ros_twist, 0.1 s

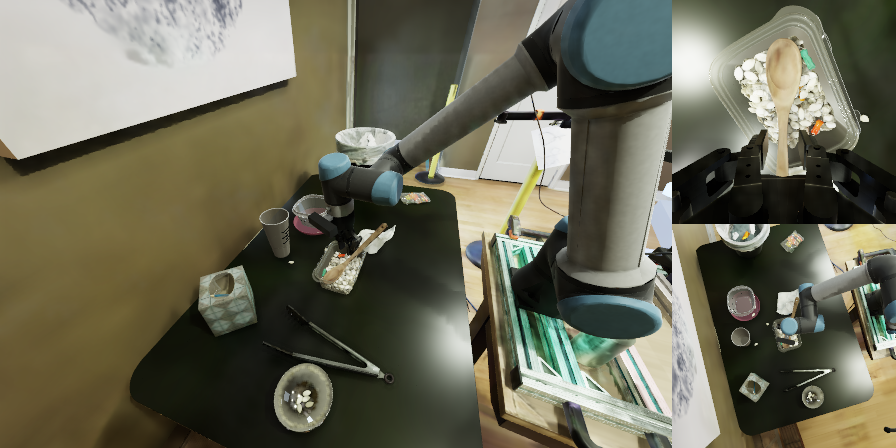R 540 47 127, -6 -12 -99, 90 -44 0, 30. Camera 346 569 643, 31 -73 -61, -93 -38 -2

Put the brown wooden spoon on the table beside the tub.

twist: {linear: {x: -0.012, y: -0.019, z: -0.083}, angular: {x: 0.00, y: 0.00, z: 0.00}}
gripper: {position: 0.030}
